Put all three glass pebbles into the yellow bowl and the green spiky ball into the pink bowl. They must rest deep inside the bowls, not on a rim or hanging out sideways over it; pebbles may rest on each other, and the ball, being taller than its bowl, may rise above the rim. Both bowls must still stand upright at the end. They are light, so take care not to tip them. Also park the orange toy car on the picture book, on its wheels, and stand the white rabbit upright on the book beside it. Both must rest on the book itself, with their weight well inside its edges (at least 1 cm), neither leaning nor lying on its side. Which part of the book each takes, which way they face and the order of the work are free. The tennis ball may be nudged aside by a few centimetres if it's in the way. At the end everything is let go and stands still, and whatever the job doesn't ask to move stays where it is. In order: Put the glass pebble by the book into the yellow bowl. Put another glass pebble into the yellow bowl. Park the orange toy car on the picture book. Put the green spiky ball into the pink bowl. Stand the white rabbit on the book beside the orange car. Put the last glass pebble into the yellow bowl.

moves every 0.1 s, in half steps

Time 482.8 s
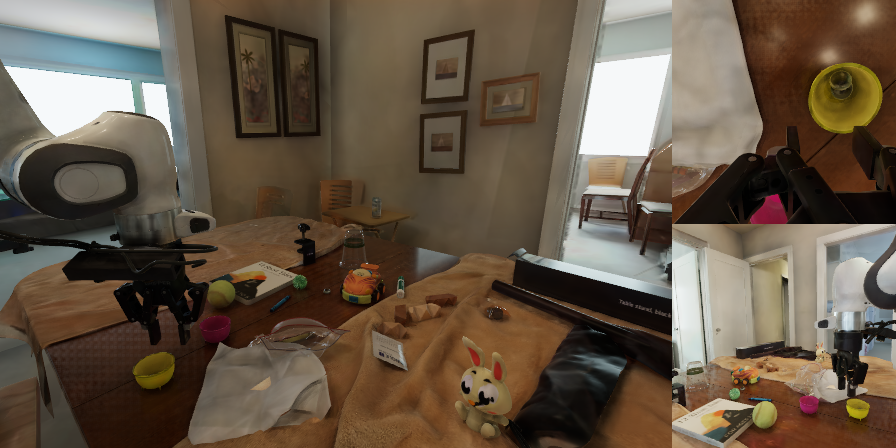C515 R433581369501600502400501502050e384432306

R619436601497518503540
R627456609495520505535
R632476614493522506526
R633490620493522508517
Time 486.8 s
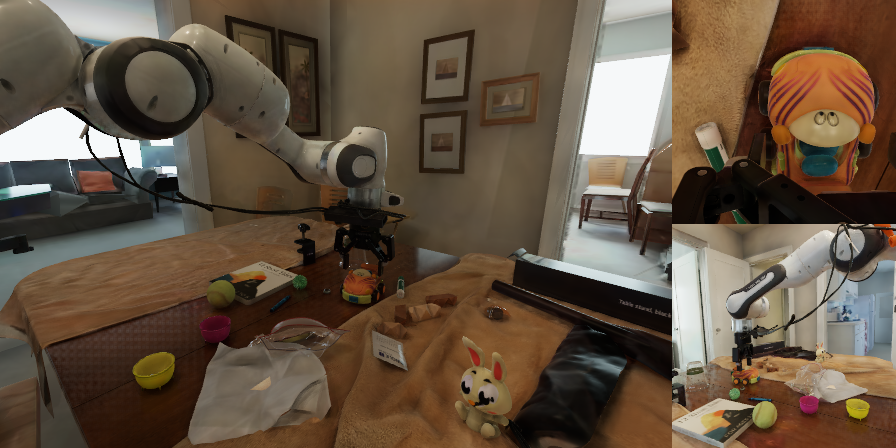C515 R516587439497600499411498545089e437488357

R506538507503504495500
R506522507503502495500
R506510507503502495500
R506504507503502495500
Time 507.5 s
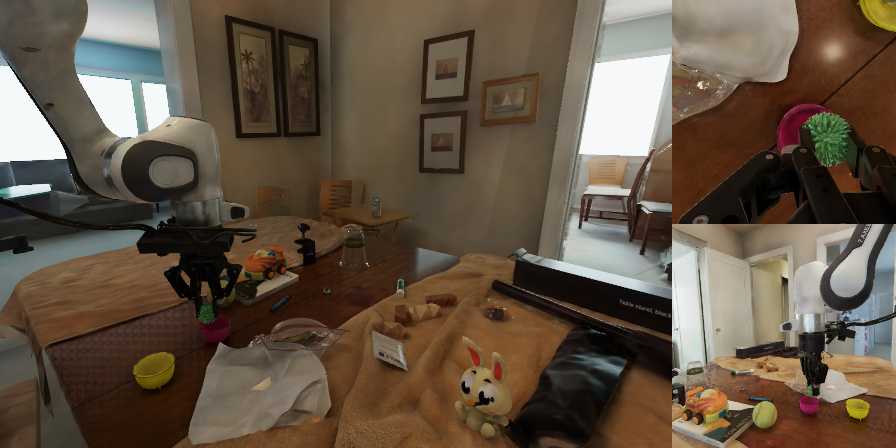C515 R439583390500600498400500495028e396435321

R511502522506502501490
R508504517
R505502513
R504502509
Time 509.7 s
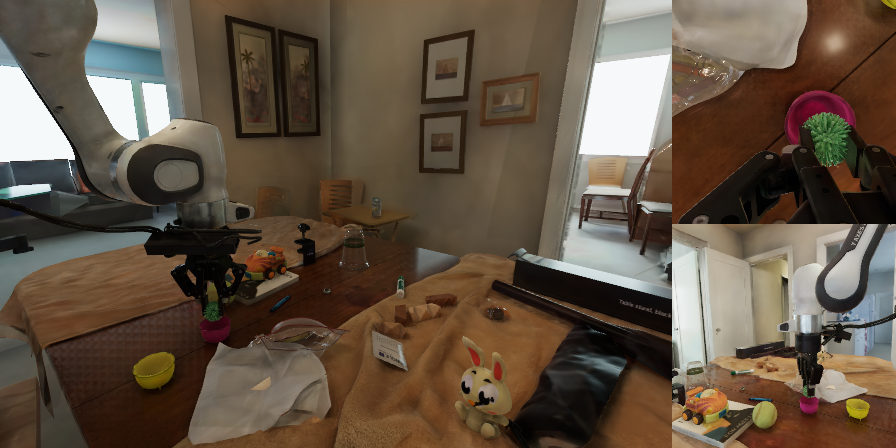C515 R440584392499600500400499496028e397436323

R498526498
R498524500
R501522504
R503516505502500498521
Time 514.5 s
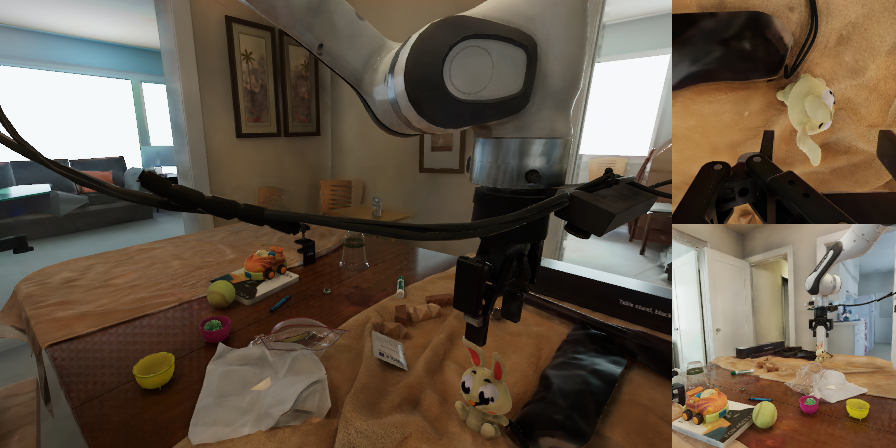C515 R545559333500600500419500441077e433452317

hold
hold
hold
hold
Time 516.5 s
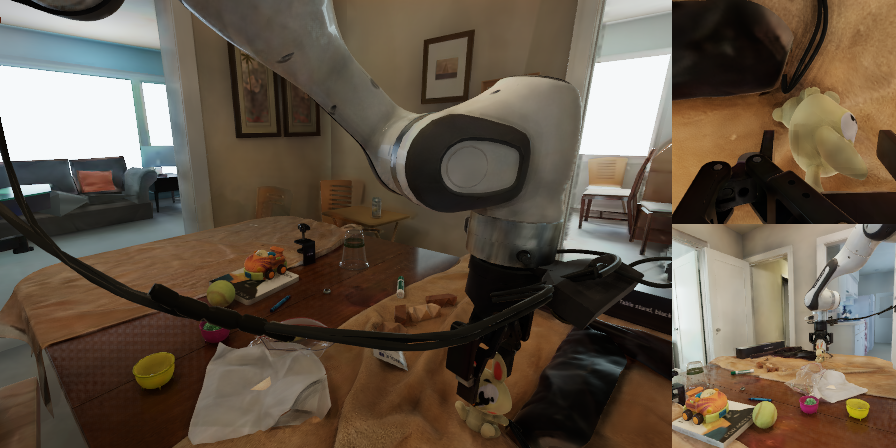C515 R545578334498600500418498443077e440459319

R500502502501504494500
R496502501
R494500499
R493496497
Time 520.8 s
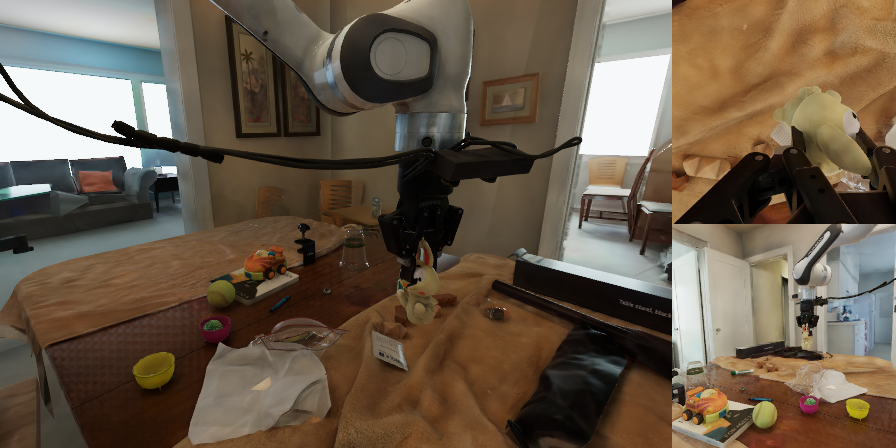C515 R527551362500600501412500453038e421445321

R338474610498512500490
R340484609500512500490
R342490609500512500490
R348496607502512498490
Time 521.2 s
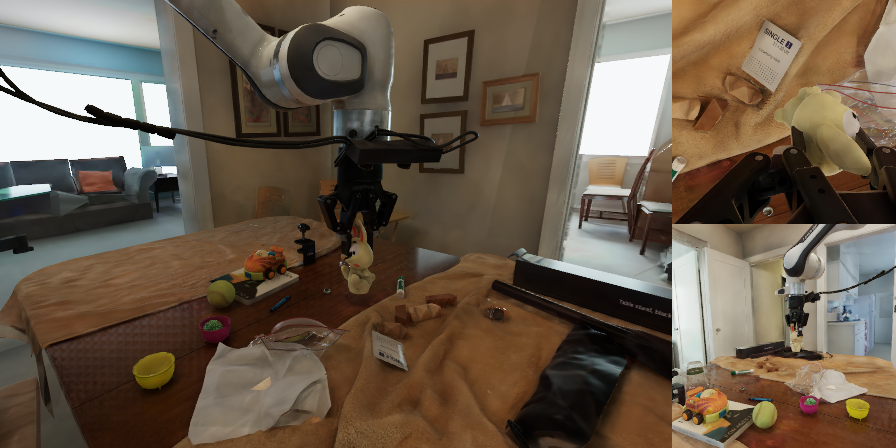C515 R508549380498600500410498457038e413441322

R353502606501514496490
R358510607501514496490
R360516609503512495490
R364524608503512493490
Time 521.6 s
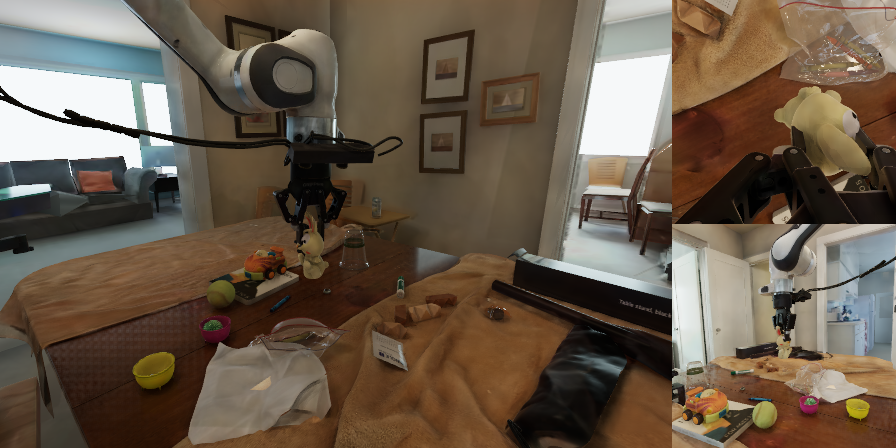C515 R487550399497600499407497463038e407439325

R368528607503512493490
R370536607503512493490
R373544610503510495490
R379556609503510495490
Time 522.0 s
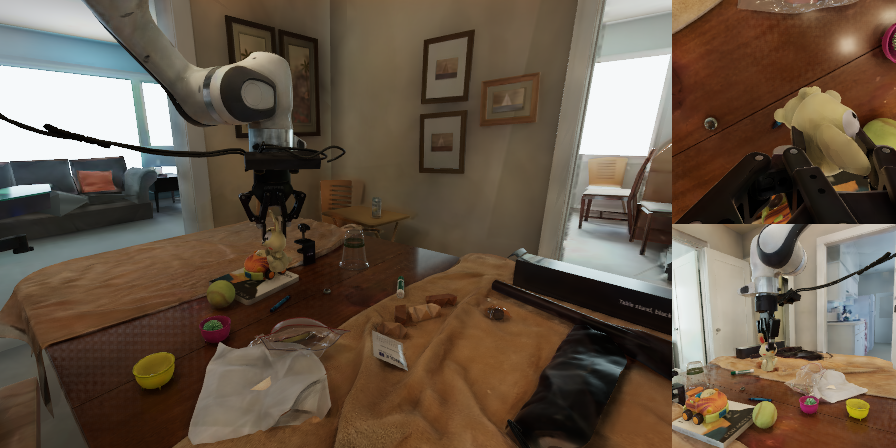C515 R466554418498600499405498468038e404439329

R381566610501510496490
R400572596501508496490
R417572586501508496490
R448568561503506495490
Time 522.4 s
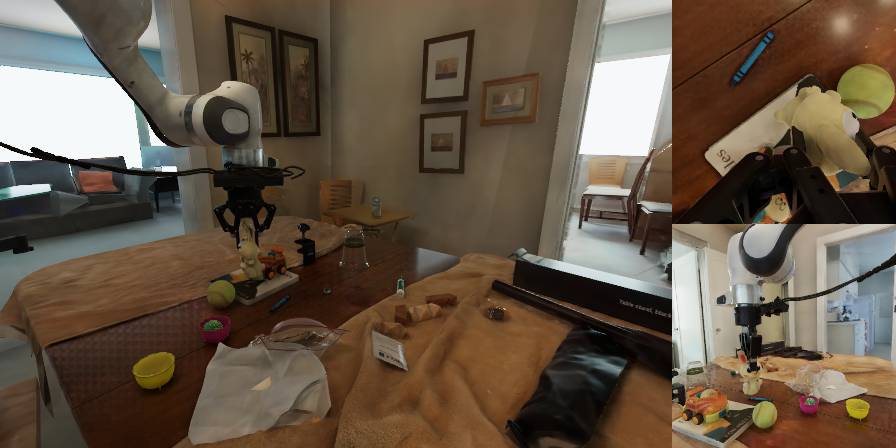C515 R447565434498600499404498473038e403443339

R470564539503504497490
R492554520
R502544510
R505532505
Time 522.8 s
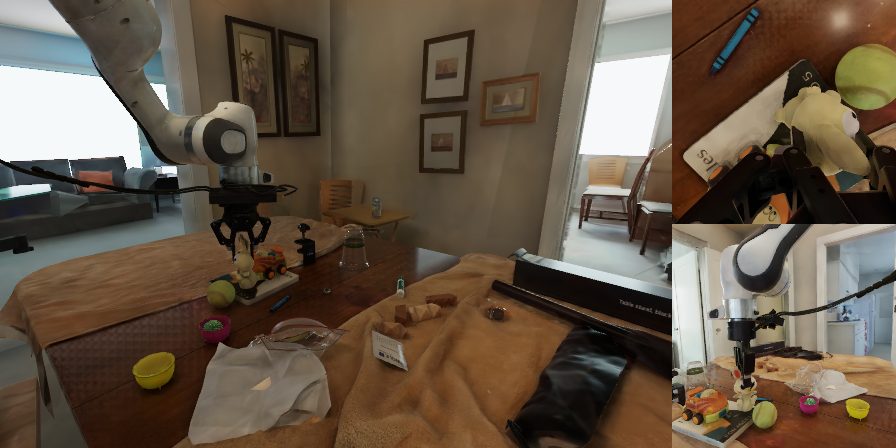C515 R443574437498600499403497474038e405447344

R507524503
R507516503503500495490
R506512501503500495490
R506506501503500495490
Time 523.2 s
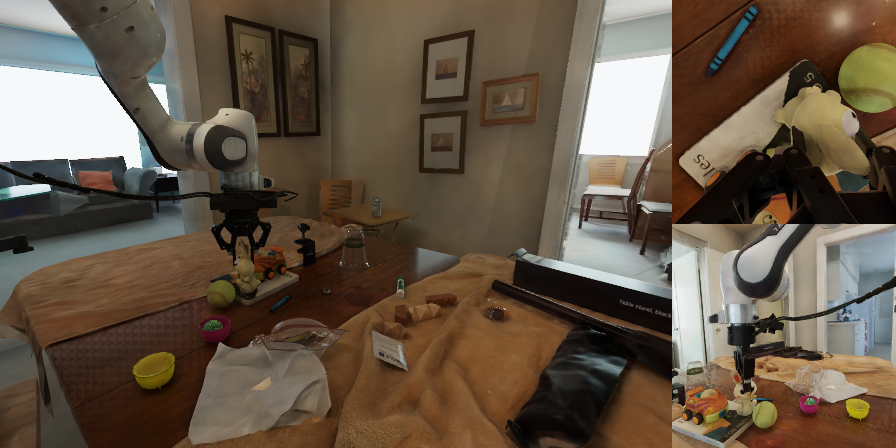C515 R443576437497600499403497474038e406448345

R506504501503500495490
R506504501503500495490
R506504501503500495490
R506504501503500495490
R506504501
R504504499
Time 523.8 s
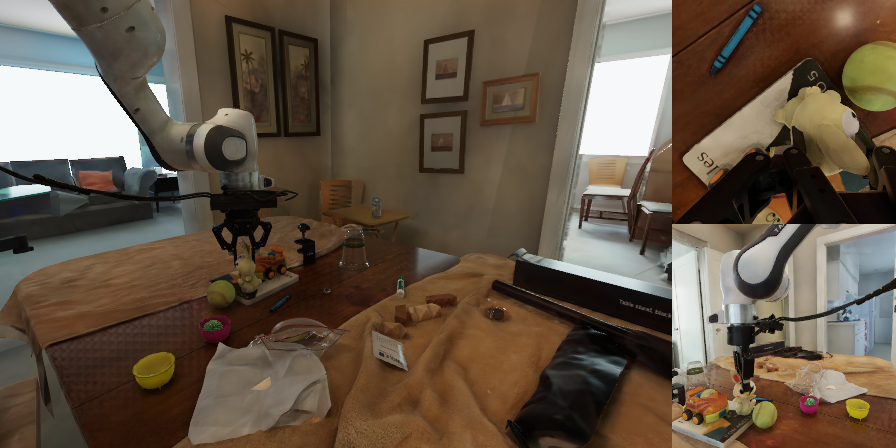C515 R444576438499600500403499474038e406448345

R502504498
R501504496
R501502496
R501502496
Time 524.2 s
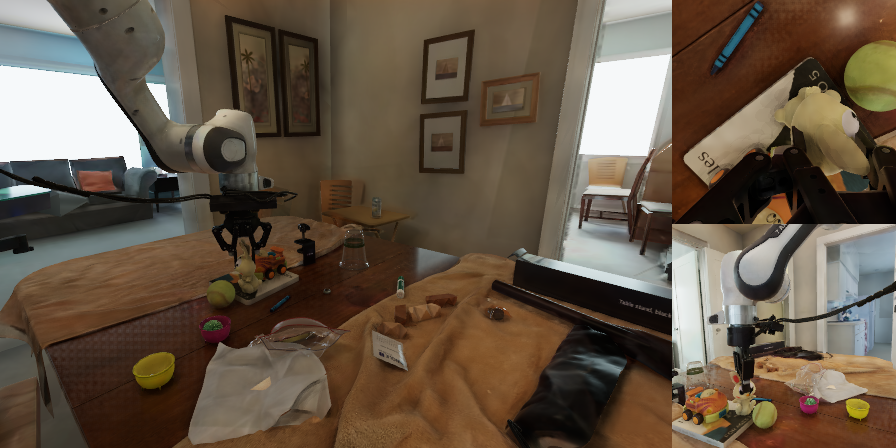C515 R444577438499600500403499474038e405448345

R501500496
R501500496
R501500496500500500526
R501500496500500500526
R501500496500500500526
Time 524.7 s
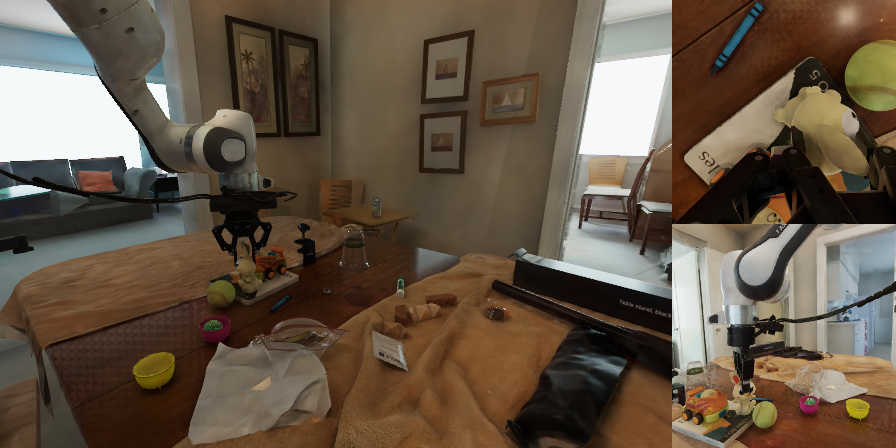C515 R444577438500600500403500474043e405448345

R501500496500500500525
R497500495500500500516
R495496497500498500508
R495496497
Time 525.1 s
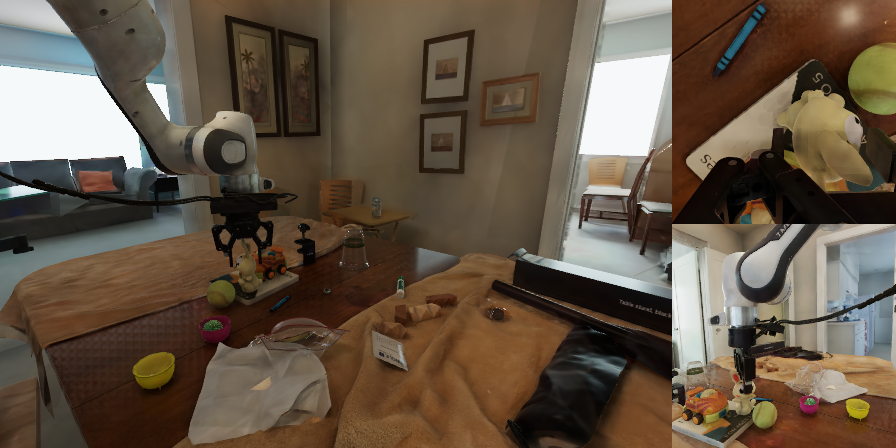C515 R445578438500600501403500474064e405448345

R496494499
R496494499
R498494498
R497494497
R499494496
R499494496
R497478497
R497462497
R497428497
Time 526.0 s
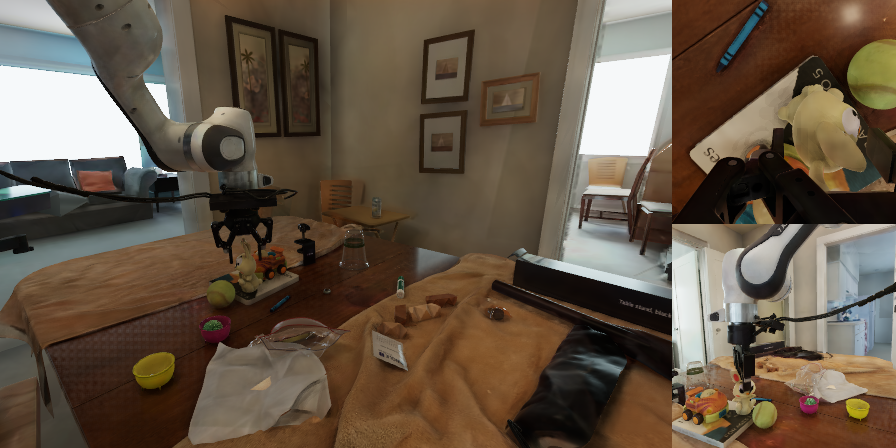C515 R445575438501600502403501474064e404447344

R496400493
R519378494497500503474
R545368498497502505474
R591422504497502505477
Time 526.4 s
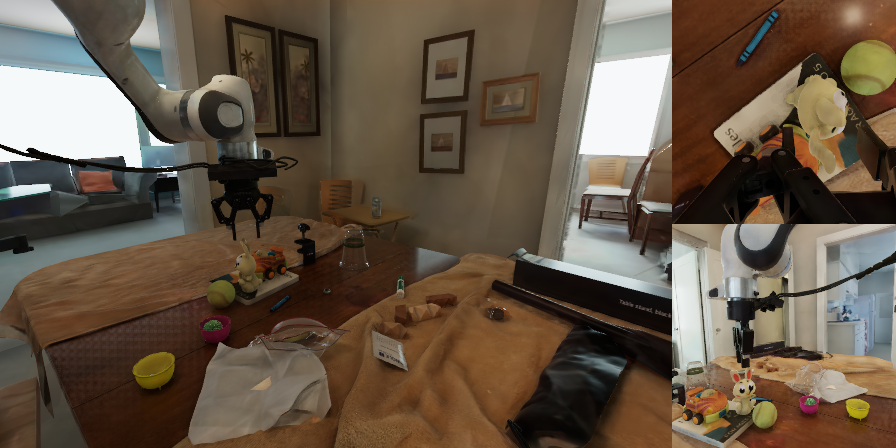C515 R446560438502600502403503474051e401443338

R629480510497504507487
R649548514495504507500
R654592521496504509500
R646622529496502509500
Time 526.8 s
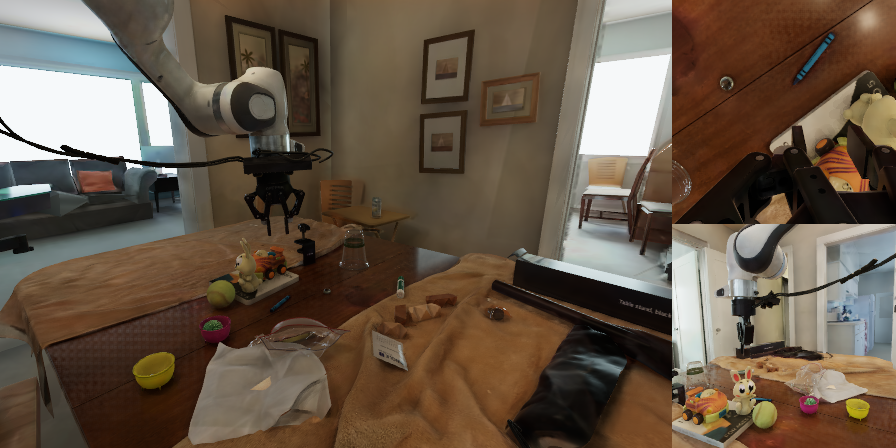C515 R468559436503600501403504478038e408447341

R641634536498502509500
R626632542500502508500
R614626544502502508500
R591610543503502505500
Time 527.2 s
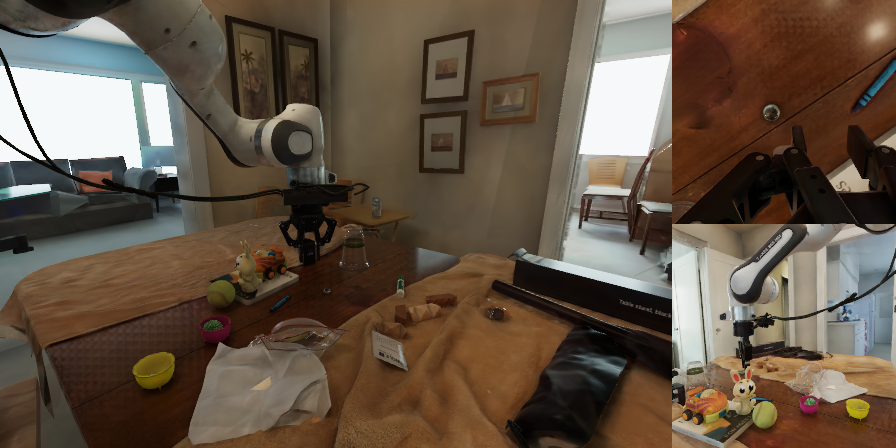C515 R485576437502600498402501480038e420459350

R573598541505502505500
R549574536505500505500
R534554531505500505500
R522534526505498505500
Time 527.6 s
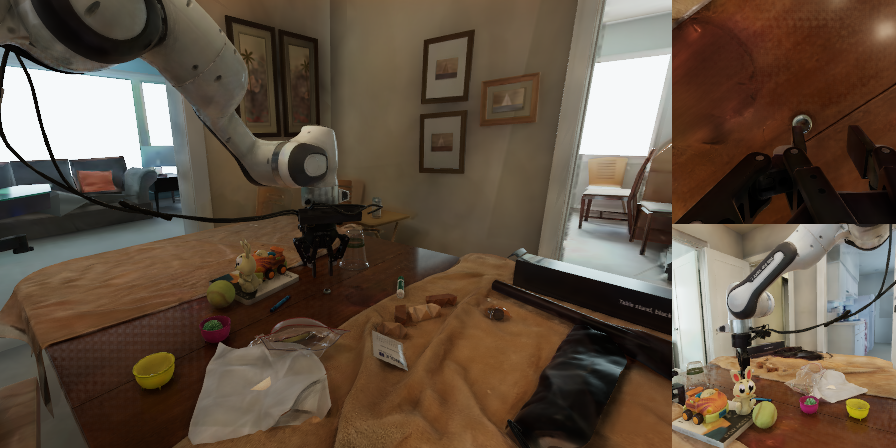C515 R491585439502600498402501481038e425468355

R515522523505498505500
R512516518505498505500
R510516516505500505500
R509516514505500505500
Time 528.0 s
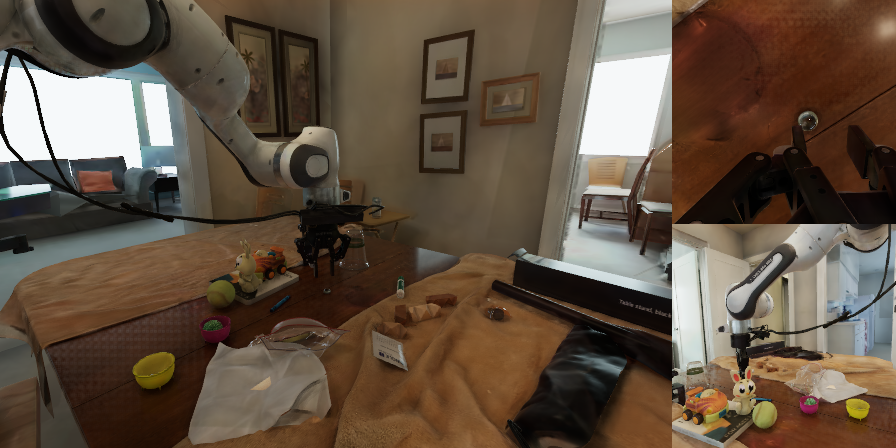C515 R492586441502600498402502480038e425469355

R507518513505500505500
R506516511503500505500
R506514509
R505508505
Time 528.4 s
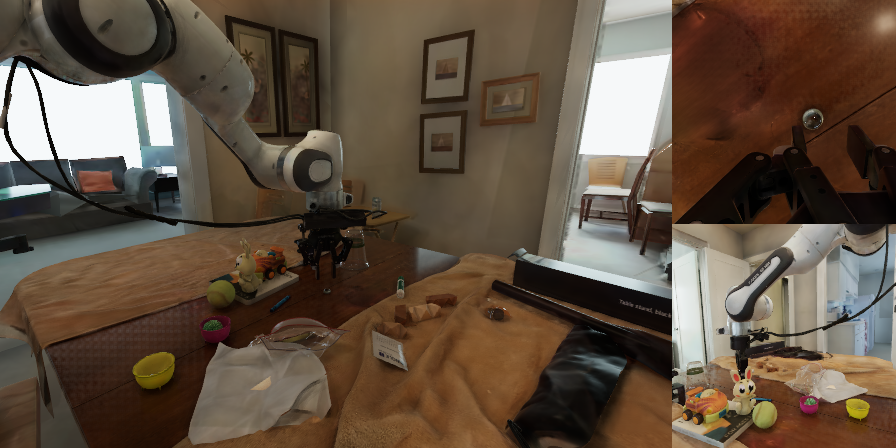C515 R493588442500600500402500480038e426471356

hold
hold
R496494499
R495494497
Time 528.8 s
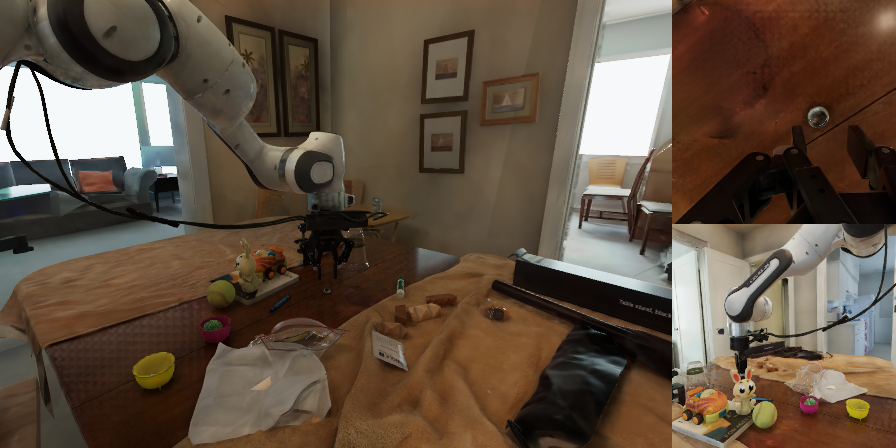C515 R494588443500600501402500480038e427472356

R493496495
R493496495
R493496495
R493496495
R493496495
R495496497
R495496497
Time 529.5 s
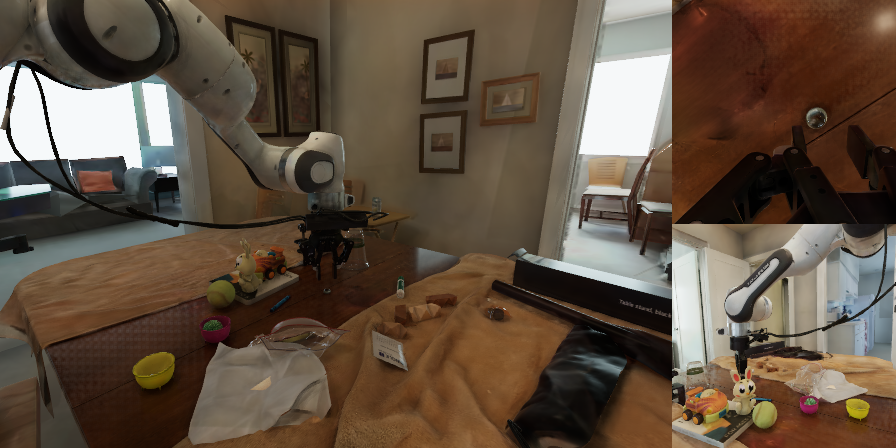C515 R494588442499600500402499480038e427472356

R496496499
R498496498
R498498498
hold
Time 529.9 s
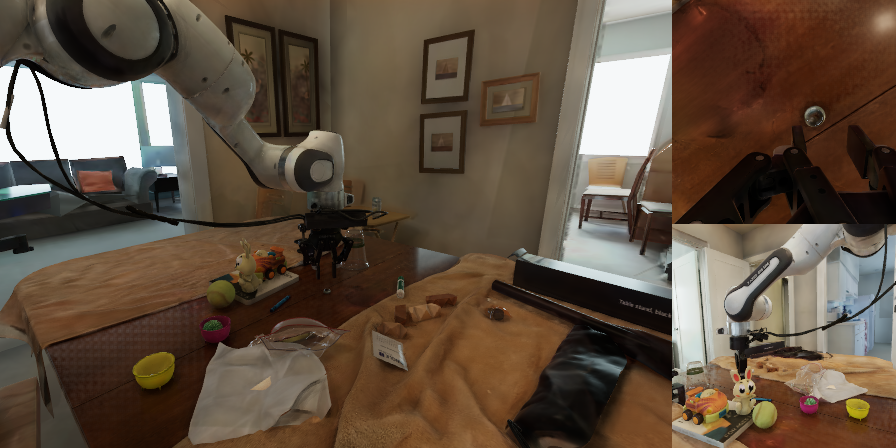C515 R493588442499600500402499480038e427472356

hold
R499522496
R499540496
R502552498
R505558503
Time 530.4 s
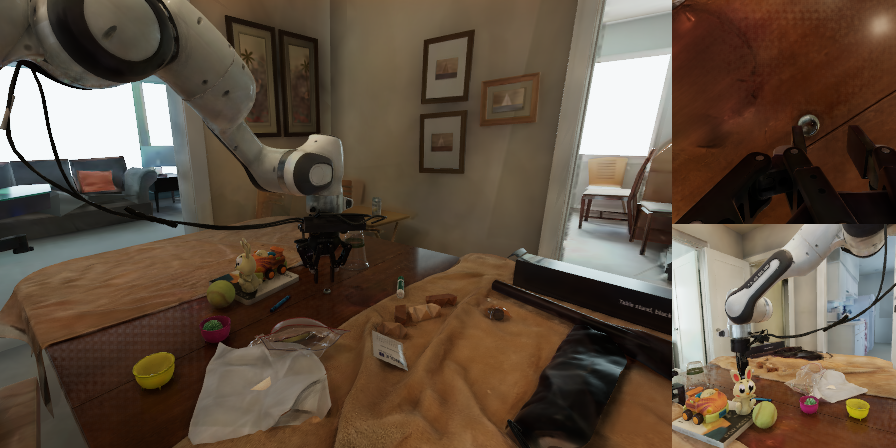C515 R492591441498600498402498480038e427473357

R510554508
R513546512505500495500
R515536513505500495500
R515526513505500495500
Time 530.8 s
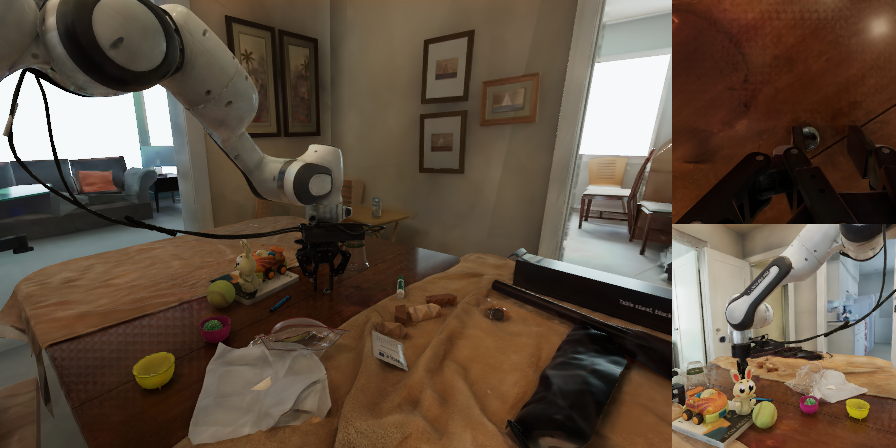C515 R491595440497600498402497480038e428475358

R515522513505500495500
R518520515505500495500
R518520515505500495500
R518520515505500495500
R518520515505500495500
R518520515505500495500
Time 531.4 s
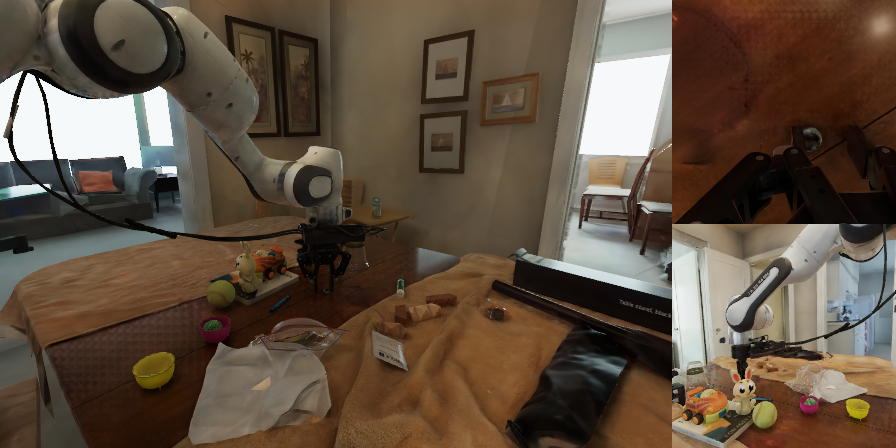C515 R492597441498600499402498480038e428475358

R515518511
R512512508
R511504506
R507504503
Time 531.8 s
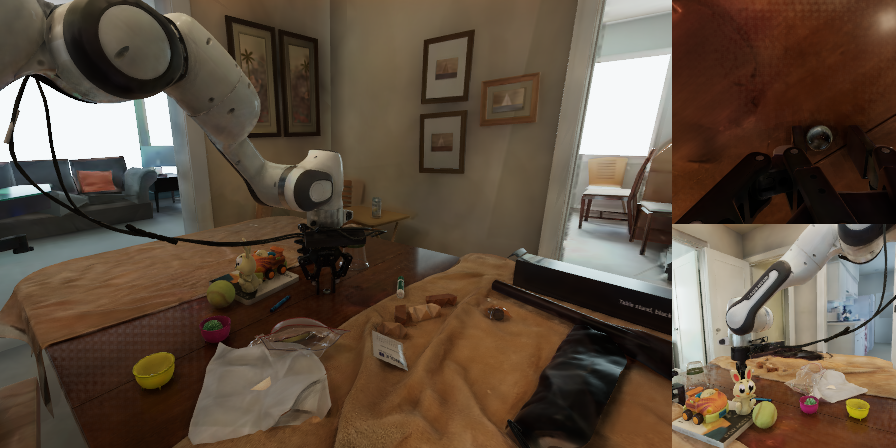C515 R493598442499600500402499480038e428477358

R504504499
R502504498
R502504498
R502504498
R502500498
R500496498
R499496496500500500462
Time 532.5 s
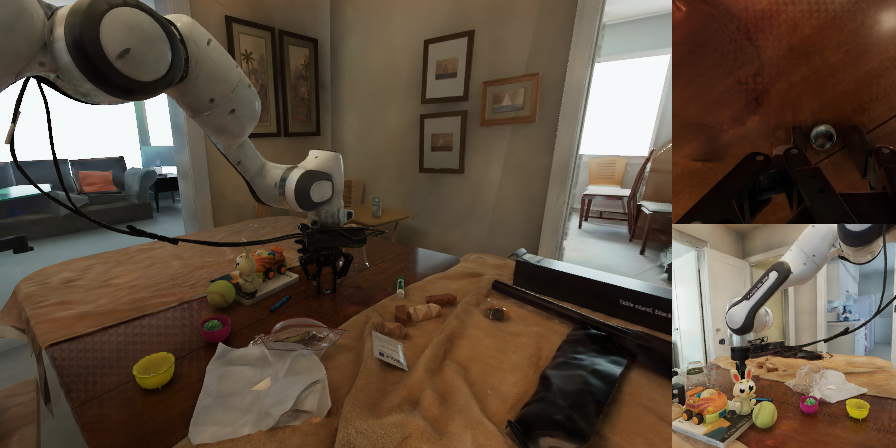C515 R494598442500600501402500480036e428477359

R499496496500500500462
R499496496498500500466
R497498497498500500475
R497498495498500500483
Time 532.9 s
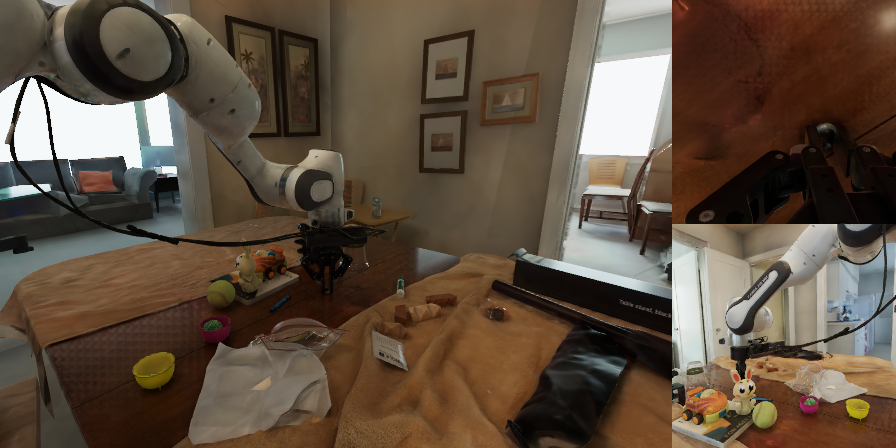C515 R494598442500600501402500480018e428476358

R497498495498500500483
R497498495498500500483
R497498495
R497498495
R497498495
R497498495
R497484495
R497472495498502500490
R480450474498506500490
R463430455500508500490
R428418414500510500490
R398414381500512500490
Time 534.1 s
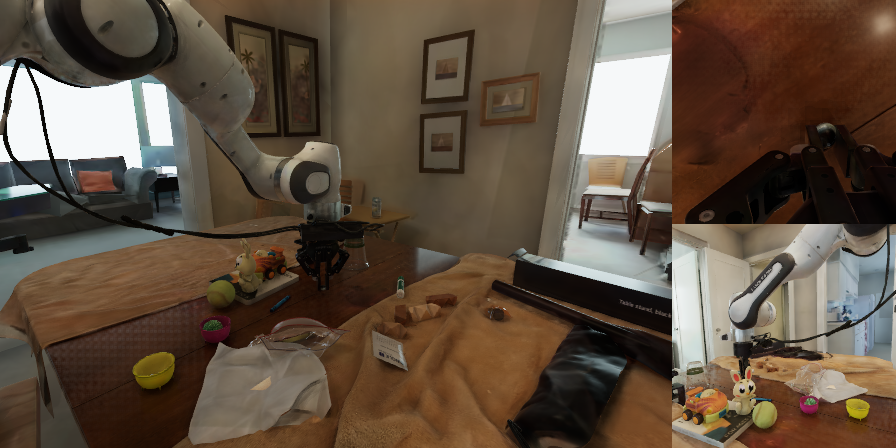C515 R490592437499600499402499482018e425469355

R376420357502512500490
R363430344502514498490
R356440337503514497490
R353446336505514497490
